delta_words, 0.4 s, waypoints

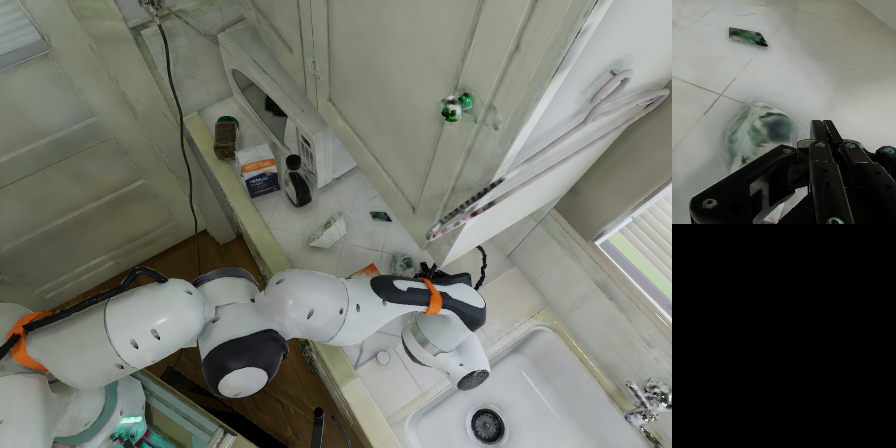R 224 1043 398, -11 49 86, 99 -6 16, 0. Camera 1084, 0 89 45, 100 0 0

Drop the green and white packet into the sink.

R left 15 up 2 away 6 tipnear 1 ccw 1 tipleft 1 open 44
